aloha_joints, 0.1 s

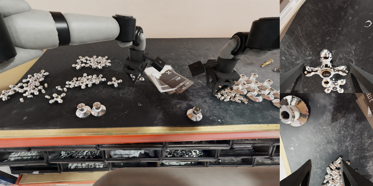R joints -80 66 -77 -118 6 39 -69, 440 -213 88, 2 0 -100, 100 4 2, 44. L joints -78 34 -73 -93 -3 24 -76, 526 68 71, 1 0 -100, -90 44 0, 65. Torso joints 645. Base. Camera 68 58 439, 70 0 -71, 0 -100 0
[-1.360, 0.587, -1.278, -1.617, -0.051, 0.414, -1.335, 0.72, -1.396, 1.157, -1.345, -2.061, 0.106, 0.678, -1.207, 0.49, 0.645, 0.000, 0.000, 0.000]

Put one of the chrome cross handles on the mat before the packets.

[-1.374, 0.586, -1.300, -1.685, -0.029, 0.476, -1.330, 0.27, -1.375, 1.157, -1.319, -1.981, 0.085, 0.615, -1.227, 0.51, 0.645, 0.000, 0.000, -0.001]
